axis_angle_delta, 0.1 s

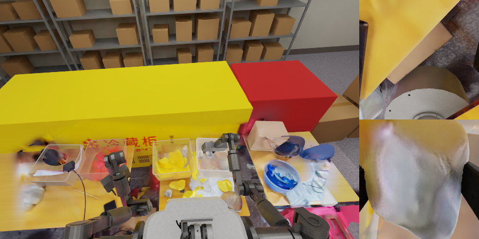R 677 -197 84, 30 20 -93, 7 -98 -19, 66. L 400 425 132, -6 0 -100, 68 -74 -4, 94. Camera -106 33 1266, 70 -1 -71, -4 -100 -3

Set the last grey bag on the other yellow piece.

right position: -3.1 -0.7 5.6; rotation: -0.62 0.71 0.33 0.2; gripper: 6.1
left position: 0.0 0.0 0.0; rotation: -0.42 -0.91 0.03 0.1
